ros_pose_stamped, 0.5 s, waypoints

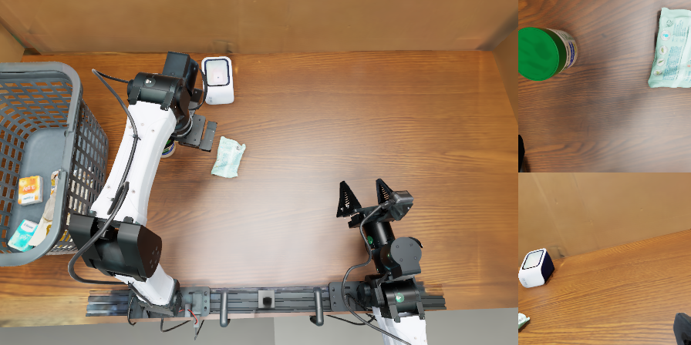R 245 -217 180, 99 16 -6, 13 -93 -34, 99. L 367 195 205, 17 11 -98, -17 -97 -14, 98. Camera 37 40 896, 32 -3 -95, -3 -100 2
right_pose: {position: {x: 0.2447, y: -0.2171, z: 0.1804}, orientation: {x: -0.724, y: 0.066, z: -0.666, w: 0.171}}
right_gripper: {position: 0.0992}
left_pose: {position: {x: 0.3673, y: 0.1946, z: 0.2045}, orientation: {x: -0.991, y: 0.092, z: -0.078, w: 0.065}}
left_gripper: {position: 0.0978}

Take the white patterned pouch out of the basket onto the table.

right_pose: {position: {x: 0.2446, y: -0.2171, z: 0.1805}, orientation: {x: -0.723, y: 0.066, z: -0.666, w: 0.171}}
left_pose: {position: {x: 0.3181, y: 0.3749, z: 0.3465}, orientation: {x: -0.970, y: 0.052, z: -0.205, w: 0.118}}
left_gripper: {position: 0.0989}
